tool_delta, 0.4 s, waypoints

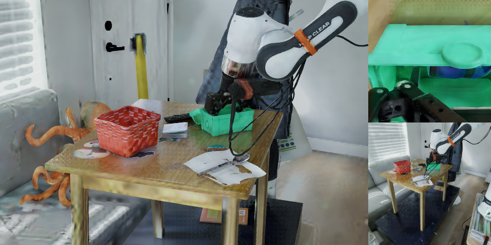R 120 457 1346, -14 94 30, -90 0 -43, 77. Camera 486, 0 33 95, 100 0 0

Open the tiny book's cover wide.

R501513414504493480499
